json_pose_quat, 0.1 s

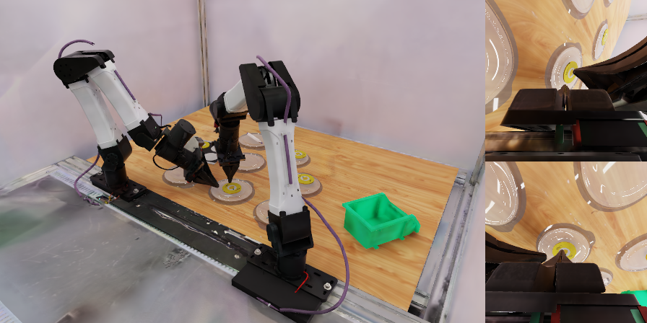R 208 28 41, 19 23 -96, 76 -64 0, 0. L 164 49 36, 61 -49 -63, 34 -56 76, 0. Camera -532 -560 621, 71 51 -49, 59 -81 0
{"right": {"position": [0.208, 0.028, 0.041], "rotation": [0.064, -0.897, -0.417, -0.133], "gripper": 0.000}, "left": {"position": [0.164, 0.049, 0.036], "rotation": [0.365, 0.852, 0.296, 0.229], "gripper": 0.000}}

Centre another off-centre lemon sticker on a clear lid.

{"right": {"position": [0.215, 0.036, 0.063], "rotation": [0.082, -0.893, -0.413, -0.157], "gripper": 0.040}, "left": {"position": [0.171, 0.039, 0.057], "rotation": [0.397, 0.837, 0.299, 0.230]}}
